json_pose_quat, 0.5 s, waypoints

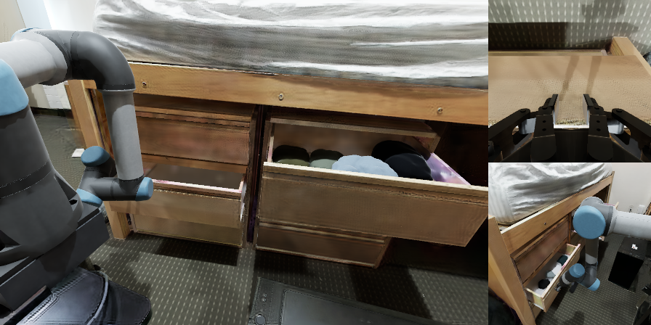R 493 340 -767, 48 11 -87, -21 98 0, 31. Camera -135 -374 -128, 83 28 -49, 34 -94 4
{"arm": {"position": [0.493, 0.340, -0.767], "rotation": [0.252, -0.100, 0.962, 0.029], "gripper": 0.031}}

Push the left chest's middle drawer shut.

{"arm": {"position": [0.527, 0.341, -0.768], "rotation": [0.276, -0.101, 0.955, 0.030]}}
